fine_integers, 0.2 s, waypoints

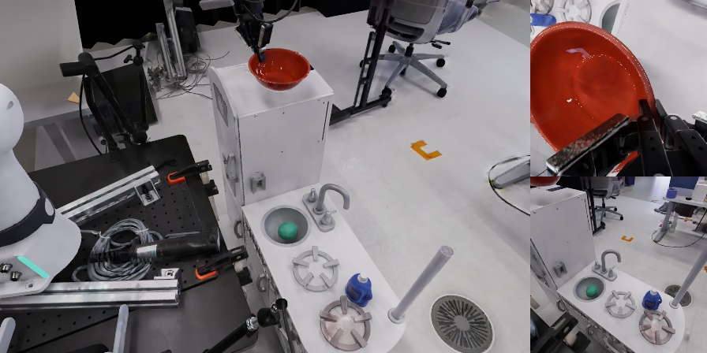R 565 353 483, 13 -35 -93, -37 85 -37, 7. Camera 288 -472 965, 22 63 -74, 94 -33 0
56455,35282,48256,-6162,29692,-5752,674

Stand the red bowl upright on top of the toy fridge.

58409,43062,46332,-5806,29576,-5847,37
